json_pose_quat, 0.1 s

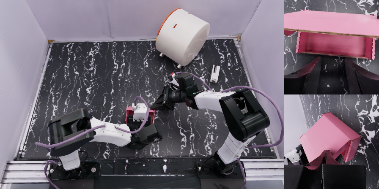R 269 -30 77, 18 84 -52, -5 -52 -85, 0. L 200 37 20, 82 0 -58, -2 -100 -2, 48. Camera -183 21 946, 51 0 -86, -1 -100 0
{"right": {"position": [0.269, -0.030, 0.077], "rotation": [0.486, -0.869, 0.063, -0.066], "gripper": 0.000}, "left": {"position": [0.200, 0.037, 0.020], "rotation": [0.006, -0.889, 0.014, -0.459], "gripper": 0.048}}

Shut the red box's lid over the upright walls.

{"right": {"position": [0.268, -0.030, 0.082], "rotation": [0.492, -0.865, 0.060, -0.080]}, "left": {"position": [0.204, 0.038, 0.027], "rotation": [0.006, -0.885, 0.011, -0.466]}}
